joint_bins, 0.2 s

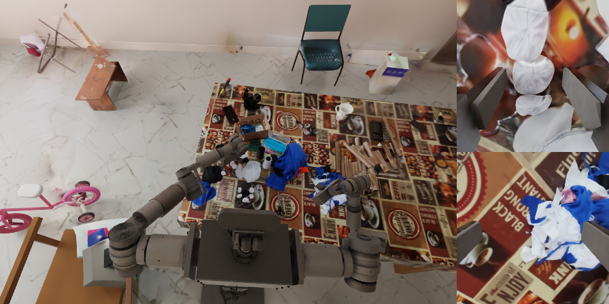R joints 126 -58 -90 -119 42 133 -20, 373 -418 130, 28 0 -96, 62 -76 18, 80. L joints -144 -113 153 -33 -35 80 -88, 599 56 20, 7 1 -100, 58 -81 3, 44. Camera -121 45 1331, 52 3 -86, 6 -100 0

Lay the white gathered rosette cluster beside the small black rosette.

128 128 128 128 128 128 128 255 130 125 120 133 137 127 131 134
